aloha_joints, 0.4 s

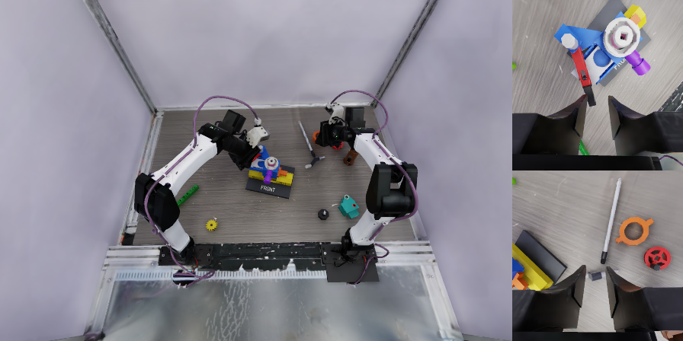R joints -1 99 72 -20 -26 -10, 437 -238 130, 61 44 -66, 41 -89 -21, 33. L joints -32 97 88 -52 17 24, 313 68 175, 23 -49 -84, -87 -48 4, 36. Camera -164 11 956, 49 2 -87, -1 -100 -3
[-0.563, 1.691, 1.530, -0.909, 0.292, 0.417, 0.40, -0.016, 1.721, 1.250, -0.351, -0.455, -0.175, 0.37]

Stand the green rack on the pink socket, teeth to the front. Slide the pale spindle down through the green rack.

[-0.366, 1.596, 1.343, -1.054, 0.199, 0.541, 0.40, 0.142, 2.126, 1.710, -0.614, -0.058, -0.072, 0.23]
